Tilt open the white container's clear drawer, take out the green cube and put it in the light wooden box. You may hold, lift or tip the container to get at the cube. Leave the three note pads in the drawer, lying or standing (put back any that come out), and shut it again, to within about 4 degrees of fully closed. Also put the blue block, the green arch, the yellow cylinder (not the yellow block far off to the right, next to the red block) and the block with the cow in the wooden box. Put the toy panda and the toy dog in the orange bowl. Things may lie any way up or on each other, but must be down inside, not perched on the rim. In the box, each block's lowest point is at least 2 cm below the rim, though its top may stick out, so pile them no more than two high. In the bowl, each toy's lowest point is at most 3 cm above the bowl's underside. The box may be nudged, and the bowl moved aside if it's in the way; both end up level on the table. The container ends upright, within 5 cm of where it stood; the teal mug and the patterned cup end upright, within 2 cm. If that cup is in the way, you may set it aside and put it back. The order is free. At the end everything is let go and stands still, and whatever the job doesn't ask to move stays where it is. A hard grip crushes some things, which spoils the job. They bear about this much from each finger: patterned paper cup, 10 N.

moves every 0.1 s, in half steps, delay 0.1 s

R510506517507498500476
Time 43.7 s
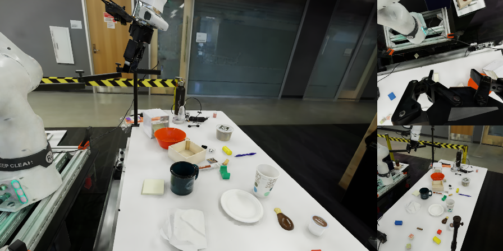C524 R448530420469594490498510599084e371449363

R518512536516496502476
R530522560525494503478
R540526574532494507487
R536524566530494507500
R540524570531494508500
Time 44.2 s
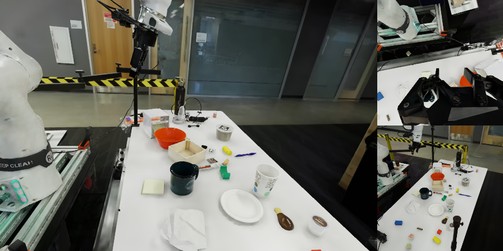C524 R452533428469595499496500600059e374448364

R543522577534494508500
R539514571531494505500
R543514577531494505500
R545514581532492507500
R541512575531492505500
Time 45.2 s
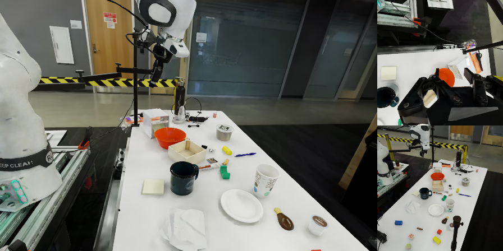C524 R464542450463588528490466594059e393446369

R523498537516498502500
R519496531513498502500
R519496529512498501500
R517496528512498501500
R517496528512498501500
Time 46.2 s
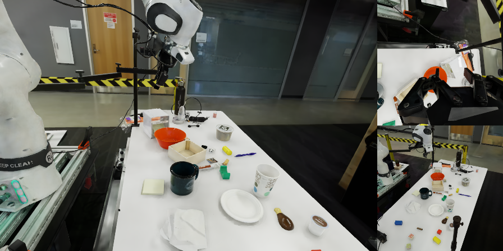C524 R467544457460585535489457590059e399447371

R507490510
R507492508
R505496504
hold
hold
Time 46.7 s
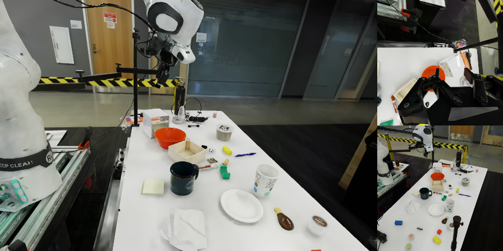C524 R469543458461584537489455589059e401447371

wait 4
R513520510496496499500
R529540519491494498500
R544562528488490496500
R555578533484488495500
R557582537481486496500
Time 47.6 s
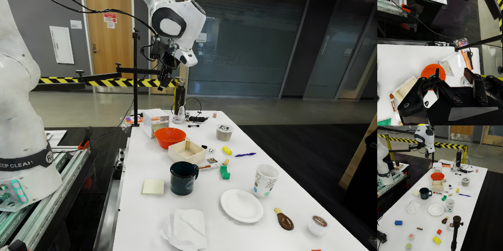C524 R473549461461586534485458589059e407449374

R559582538481488496500
R560578540481488496500
R560574540481490496500
R562574541481490496500
R563574542479492495500
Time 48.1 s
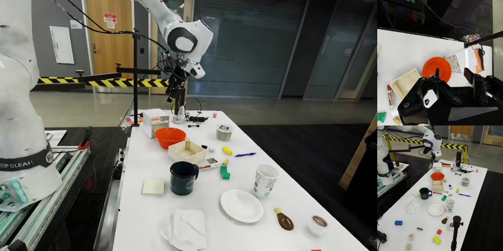C524 R481563467460589523477466591059e422455381

R563572542479492495500
R563574542481492496500
R563574542481490496500
R564572538481490496500
R563572536479490495500
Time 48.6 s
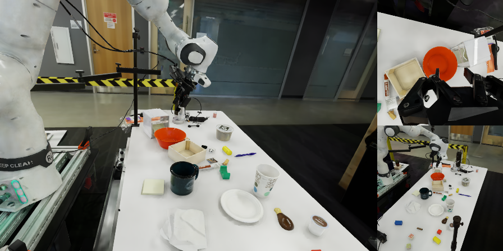C524 R492578475462592511468476592059e437467391

R564570535478490496500
R562568534478492496500
R561564532478492496500
R557558530481494496500
R551548525482494497500
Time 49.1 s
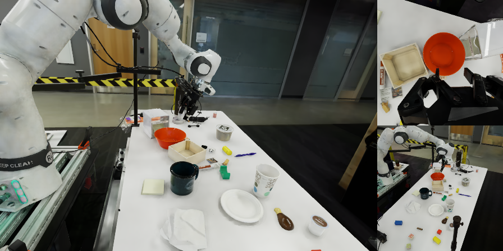C524 R501592481464593500461485591059e447482401

R545538521485496496500
R539528514485498496500
R534520511488498496500
R530512507488498496500
R525510503488500496500
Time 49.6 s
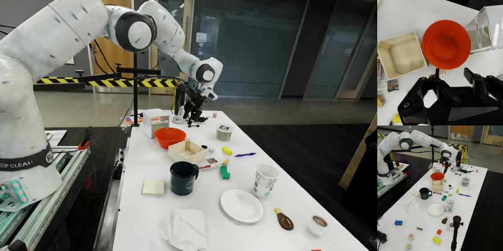C524 R506599485465594495458489590059e451494407

R523508502490500497500
R522508501490500497500
R522508501490500497500
R518506499491500496500
R515500496491500496500
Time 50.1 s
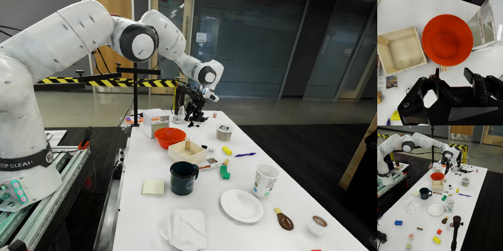C524 R509602487466594492456491590059e452500410

R512496494491502496500
R509492492492502497500
R510490490492502497500
R508490489492502497500
R506492492494502498500
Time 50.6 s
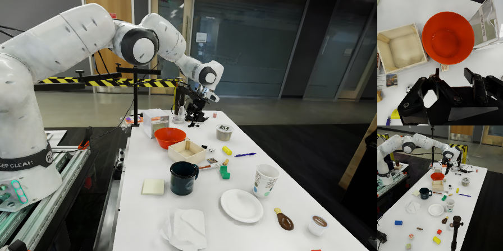C524 R510602487467594491456493590059e452503411

R504496495
hold
hold
hold
hold
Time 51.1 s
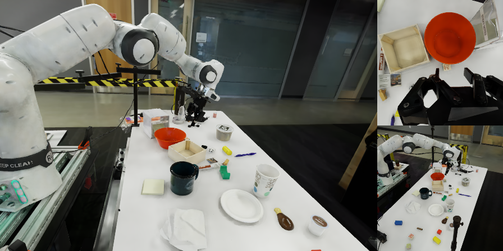C524 R510601486467594489457495590059e452503411

hold
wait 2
R505524506501494498494
R512550511504486498494
R515578516505482496500
R517598520508478496500
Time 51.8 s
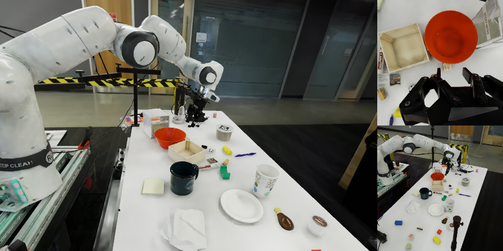C524 R511606486468594487454496589053e452506412

R519578519508482496500
R512572514508486496500
R507564510508490496500
R500560507507494498500
R495562504507494498500
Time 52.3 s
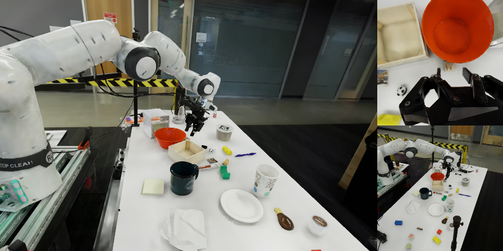C524 R511619487469594487449495586053e453515414

R493556500505494496500
R491550498504494498500
R494532498504494498500
R498516499504496498500
R503506500504496498500
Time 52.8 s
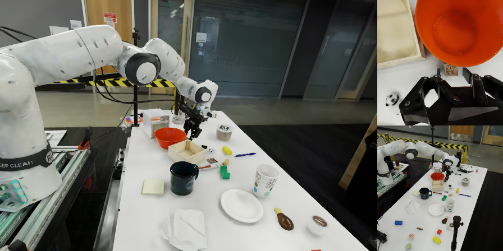C524 R509628487469594487448495585053e453518415

R503502500504496498500
R503502500504496498460
R503500500504496498460
R501500498504496498460
R500498497503496500460
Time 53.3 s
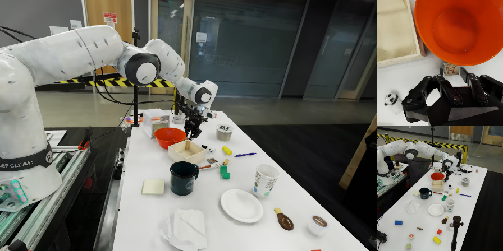C524 R510629488471595488447494585033e453518415

R498496496502498501466
R496494495502500501470
R497494498502500501470
R497494498502500501470
R498494499
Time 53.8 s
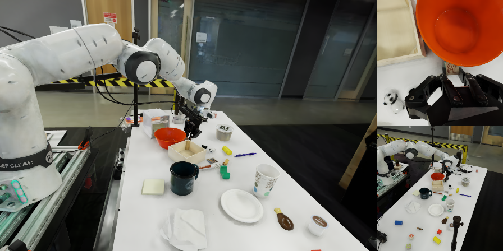C524 R509629487471595488446494584030e453517414

hold
hold
R498502506
R504480508
R512456511
R518426513
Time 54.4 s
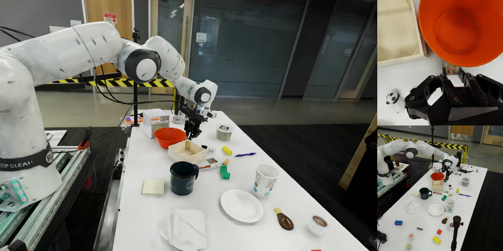C524 R510627487471595488446494584030e453515414

R522400514
R517400510
R513410510
R505444506
R499474504
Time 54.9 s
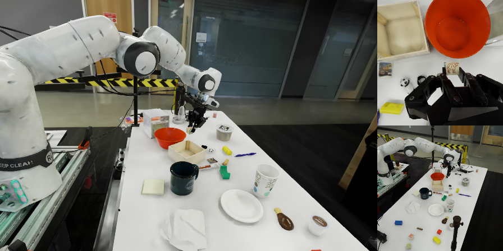C524 R514610489473596489446494584030e453511414

R496494502
R496502502
R496502502
R496502502
R499502504
